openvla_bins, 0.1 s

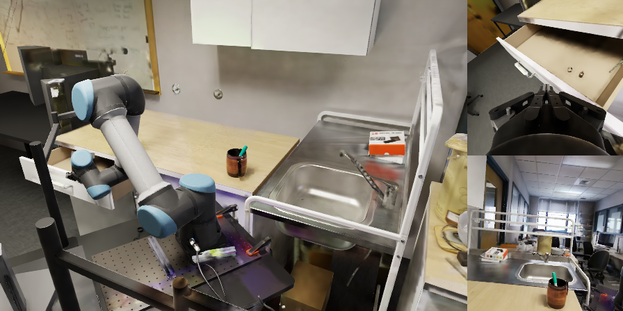R -682 112 1525, -38 35 86, 92 8 38, 1. Camera 748, 0 -90 -44

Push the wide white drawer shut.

127 131 130 131 130 127 0
